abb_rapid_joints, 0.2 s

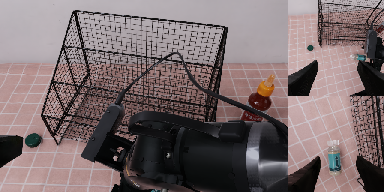R joints 62 102 -66 -21 42 9, 219 33 101, 33 14 -93, 88 -39 25, 65. L joints -35 38 -45 9 57 -25, 179 203 273, 64 -26 -72, -26 -96 11, 74. Camera 26 12 510, 69 1 -73, 0 -100 -2
T_ROB_R: MoveAbsJ [62.4,101.9,-66.2,-21.2,42.2,8.9], vmax, fine, tool0;
T_ROB_R: g_MoveTo 65.1;
T_ROB_L: MoveAbsJ [-35.5,38.4,-45.5,8.6,56.6,-25.4], vmax, fine, tool0;
T_ROB_L: g_MoveTo 73.7;

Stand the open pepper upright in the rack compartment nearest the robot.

T_ROB_R: MoveAbsJ [64.1,105.8,-70.7,-20.7,50.8,8.1], vmax, fine, tool0;
T_ROB_R: g_MoveTo 66.0;
T_ROB_L: g_MoveTo 75.1;
